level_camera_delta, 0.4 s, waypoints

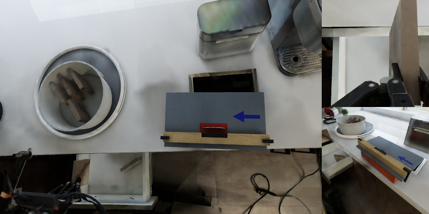R -467 782 -140, 6 81 58, 100 -5 -3, 17. Camera 881, -16 97 18, 99 16 0

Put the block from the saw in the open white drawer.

R478626494497499503483
